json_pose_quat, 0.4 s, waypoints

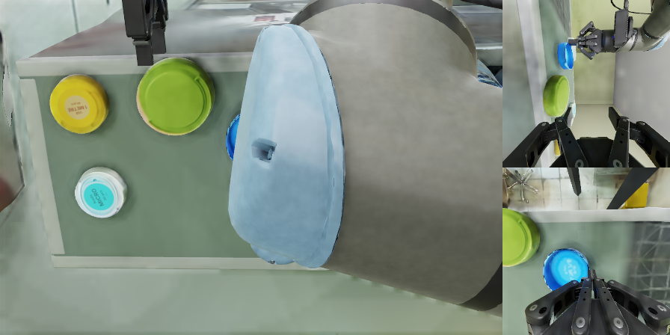R -474 -400 -91, -1 0 -100, 71 -71 0, 3. L -492 -149 -29, -71 -71 0, 0 0 100, 75. Camera -188 -180 852, -34 -20 -92, 67 -74 -9
{"right": {"position": [-0.474, -0.400, -0.091], "rotation": [0.000, 0.924, 0.383, -0.004], "gripper": 0.003}, "left": {"position": [-0.492, -0.149, -0.029], "rotation": [0.654, 0.653, -0.271, -0.269], "gripper": 0.075}}

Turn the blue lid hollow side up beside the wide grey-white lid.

{"right": {"position": [-0.474, -0.400, -0.096], "rotation": [-0.001, 0.924, 0.383, -0.002], "gripper": 0.024}, "left": {"position": [-0.492, -0.149, -0.030], "rotation": [0.654, 0.653, -0.272, -0.269], "gripper": 0.074}}
